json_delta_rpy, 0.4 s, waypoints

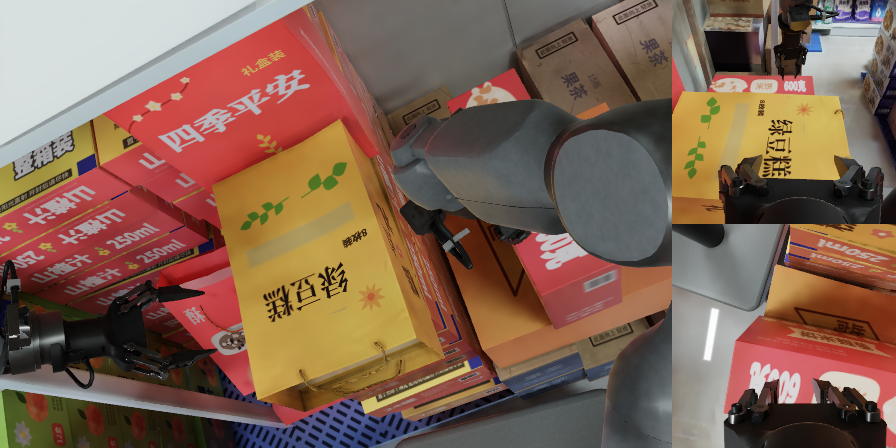R 437 -199 -70, 5 -16 -99, 94 35 -1, 39. L 377 210 110, 6 -77 -64, -99 -11 4, 83. Camera 76 -224 890, 42 26 -87, -20 -91 -36

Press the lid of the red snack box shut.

{"right": {"position": {"x": 2.9, "y": 4.5, "z": 40.8}, "rotation": {"roll": 0.3, "pitch": -0.6, "yaw": 0.2}, "grip": 1.00}, "left": {"rotation": {"roll": 0.1, "pitch": 0.0, "yaw": 0.0}, "grip": 0.94}}
